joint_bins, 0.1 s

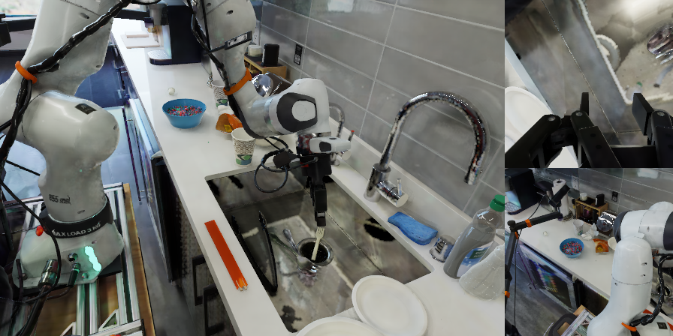R joints 43 31 -47 -128 -17 147 41, 531 -129 235, -5 -51 -86, 44 76 -47, 46. Camera 116 -611 798, 34 75 -57, 93 -37 6

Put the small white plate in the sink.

127 132 127 129 121 131 121 131
